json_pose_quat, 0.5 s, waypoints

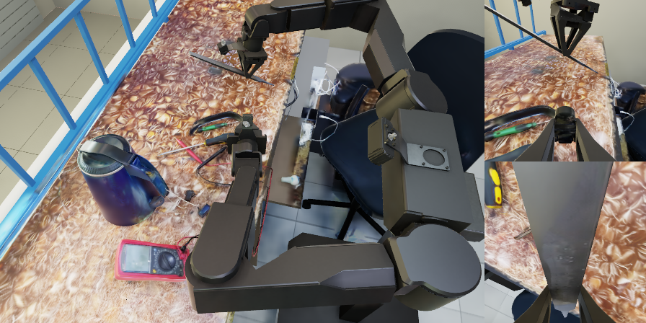R 435 -370 149, 15 11 -98, 49 -87 -3, 24. L 395 -171 138, 20 -97 -10, -98 -20 -2, 18. Camera 269 452 833, 13 -57 -81, -98 -21 -1
{"right": {"position": [0.435, -0.370, 0.149], "rotation": [0.037, -0.964, -0.250, -0.086], "gripper": 0.024}, "left": {"position": [0.395, -0.171, 0.138], "rotation": [0.421, 0.570, -0.472, 0.524], "gripper": 0.018}}

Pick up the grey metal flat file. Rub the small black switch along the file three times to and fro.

{"right": {"position": [0.444, -0.413, 0.079], "rotation": [0.034, -0.968, -0.235, -0.086], "gripper": 0.000}, "left": {"position": [0.389, -0.164, 0.114], "rotation": [0.411, 0.589, -0.480, 0.504], "gripper": 0.000}}
